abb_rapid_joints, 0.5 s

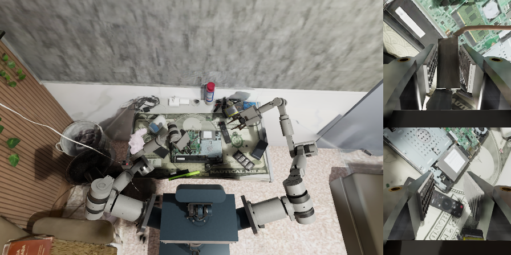R joints -51 64 91 -71 82 99 -113, 550 -222 164, -2 65 -76, 72 54 44, 33. L joints 28 105 -62 -87 -43 113 -126, 402 58 100, 2 -23 -97, 78 -60 16, 25. Camera -162 29 1341, 51 0 -86, 2 -100 1
T_ROB_R: MoveAbsJ [-50.8,64.0,90.7,-71.1,81.7,98.9,-112.8], vmax, fine, tool0;
T_ROB_R: g_MoveTo 33.3;
T_ROB_L: MoveAbsJ [27.7,105.1,-62.3,-86.6,-43.5,113.3,-125.8], vmax, fine, tool0;
T_ROB_L: g_MoveTo 24.9;

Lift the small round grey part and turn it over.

T_ROB_R: g_MoveTo 35.7;
T_ROB_L: MoveAbsJ [28.9,107.2,-91.1,-75.7,-56.3,111.4,-128.1], vmax, fine, tool0;
T_ROB_L: g_MoveTo 20.5;
